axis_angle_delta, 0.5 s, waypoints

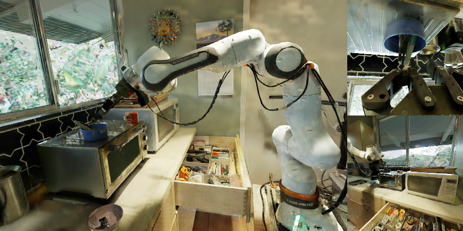R 740 191 373, 71 26 -66, -35 94 0, 28. Camera 193 758 508, 37 -90 -22, -93 -37 -5

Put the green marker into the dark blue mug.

position: -0.4 -0.2 0.0; rotation: 0.18 -0.42 -0.89 0.8; gripper: 2.8
